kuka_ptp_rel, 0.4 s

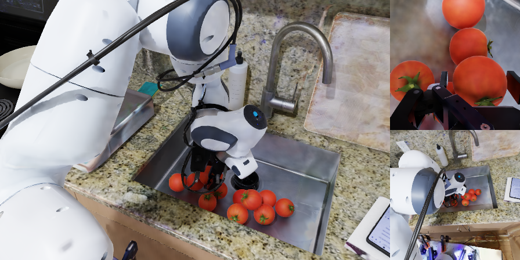R joints -8 37 6 -125 58 155 4, 521 26 63, 7 39 -92, 86 44 26, 74. Camera -92 -307 825, 66 41 -63, 53 -85 0

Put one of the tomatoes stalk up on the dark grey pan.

PTP_REL {A1 -0.06, A2 0.00, A3 0.07, A4 -0.04, A5 0.15, A6 0.12, A7 -0.15}
GRIP(30.2)
